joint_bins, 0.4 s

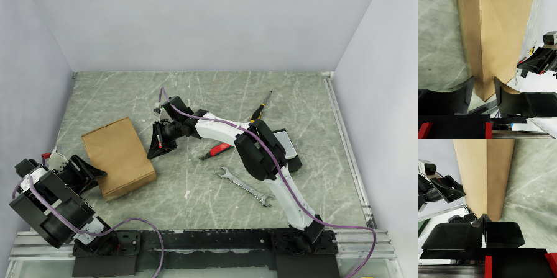R joints 47 137 106 -18 -40 42, 286 192 76, -12 81 -58, 29 -53 -80, 0. L joints 49 77 31 -34 47 8, 207 363 58, 65 -38 -66, 33 -64 69, 51. Camera -189 2 958, 52 -1 -85, -1 -100 1

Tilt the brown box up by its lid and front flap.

128 128 128 128 128 128 0 125 118 128 125 124 122 145
